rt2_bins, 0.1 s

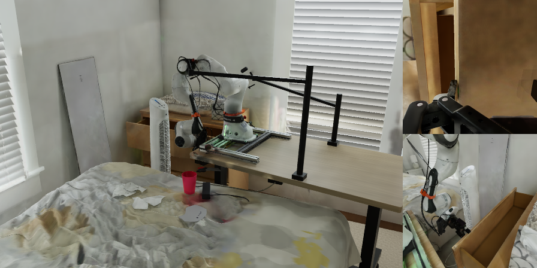R 309 -103 81, 14 -94 -31, -4 30 -95, 89. Camera -1172 2116 1073, 52 -78 -33, -83 -56 0

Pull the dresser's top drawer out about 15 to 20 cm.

0 128 128 138 133 128 128 0
